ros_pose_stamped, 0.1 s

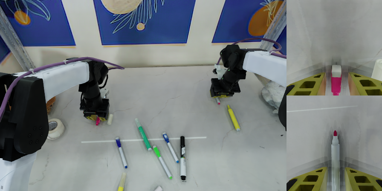R 534 -311 15, 24 -2 -97, -6 -100 0, 20. L 437 199 13, -2 2 -100, -11 -99 -1, 25. Camera 40 38 560, 68 -3 -73, -4 -100 0
right_pose: {position: {x: 0.5341, y: -0.3115, z: 0.0154}, orientation: {x: 0.992, y: -0.030, z: 0.120, w: 0.006}}
right_gripper: {position: 0.0196}
left_pose: {position: {x: 0.4367, y: 0.1994, z: 0.0125}, orientation: {x: -0.998, y: 0.057, z: 0.009, w: 0.008}}
left_gripper: {position: 0.0248}

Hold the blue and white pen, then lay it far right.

right_pose: {position: {x: 0.5325, y: -0.3113, z: 0.0250}, orientation: {x: 0.993, y: -0.030, z: 0.118, w: 0.001}}
right_gripper: {position: 0.0193}
left_pose: {position: {x: 0.4377, y: 0.1979, z: 0.0237}, orientation: {x: -0.998, y: 0.057, z: 0.007, w: 0.003}}
